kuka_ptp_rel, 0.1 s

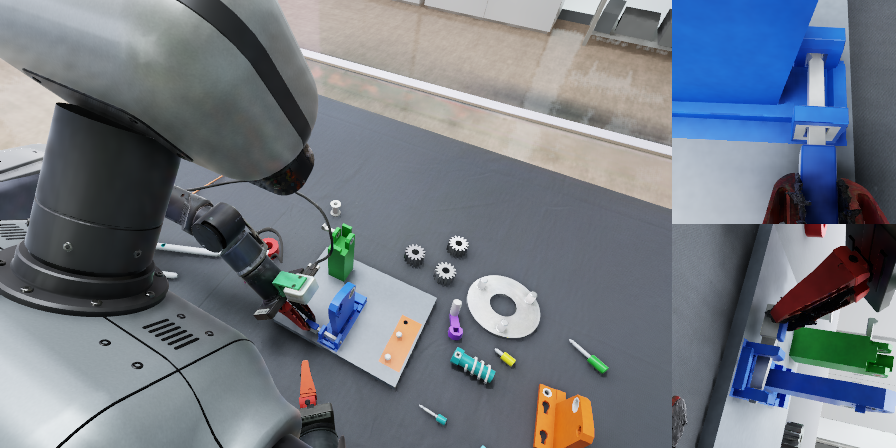R joints -47 134 -35 -152 -57 -25, 164 -64 82, 72 62 -30, 22 20 95, 79. L joints -3 141 -53 38 44 1, 271 18 36, -1 -71 -70, -100 -2 3, 11. Camera 4 -197 696, 57 33 -76, 50 -87 0

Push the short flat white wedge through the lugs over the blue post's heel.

R: GRIP(78.4)
L: PTP_REL {A1 0.01, A2 0.37, A3 -0.25, A4 -0.58, A5 -0.60, A6 0.57}
L: GRIP(0.0)
